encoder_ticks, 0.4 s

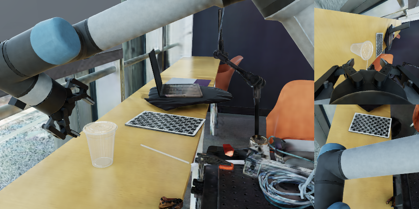R joints -177 -52 73 -89 -136 29, 658 -3 174, -22 -73 -65, -17 -63 76, 85. Camera 304 584 415, 24 -92 -30, -97 -25 0
39,1461,2878,1035,505,2377,85

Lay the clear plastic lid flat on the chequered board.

50,1547,2792,1250,431,2571,85
